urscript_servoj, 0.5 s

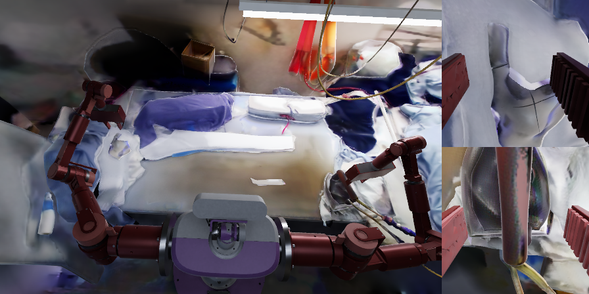R joints 154 -10 -123 -102 93 122 8, 332 -594 160, -1 0 -100, 22 -98 0, 62. L joints 17 51 -38 -63 -65 107 -14, 590 583 124, 0 -1 -100, -3 -100 1, 51. Camera -99 28 1179, 49 0 -87, 4 -100 3
servoj([2.6946, -0.1762, -2.1507, -1.7836, 1.6184, 2.1373, 0.1477]) # right
rq_move(84) # right
servoj([0.2962, 0.8859, -0.6612, -1.0991, -1.1401, 1.8607, -0.2450]) # left
rq_move(113) # left

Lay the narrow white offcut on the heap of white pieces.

rq_move(83) # right
servoj([0.2977, 0.9829, -0.6044, -1.1321, -1.1411, 1.7908, -0.2516]) # left
rq_move(111) # left
